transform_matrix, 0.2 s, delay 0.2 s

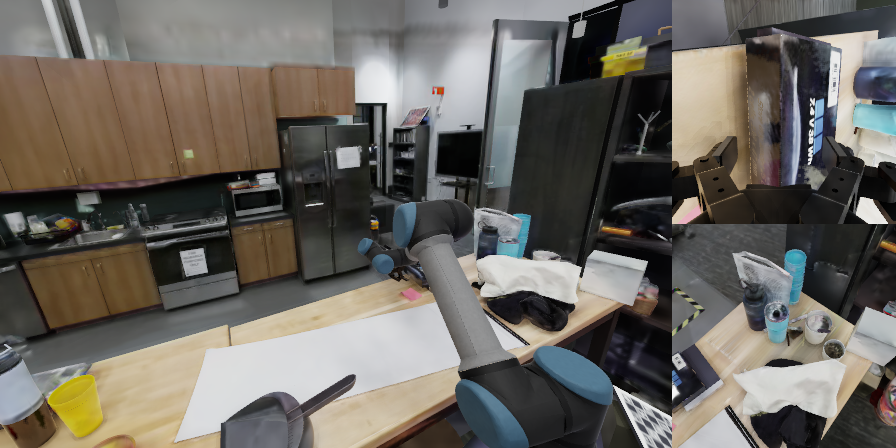R 617 421 58, 53 -61 -59, 39 -45 81, 70. Camera -550 202 683, 84 44 -31, 44 -89 -6
matrix: 0.751 0.387 0.534 0.617 0.660 -0.446 -0.605 0.421 0.004 0.807 -0.590 0.058; gripper: 0.070

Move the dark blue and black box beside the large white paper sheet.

matrix: 0.751 0.388 0.534 0.617 0.660 -0.445 -0.605 0.420 0.003 0.807 -0.590 0.052
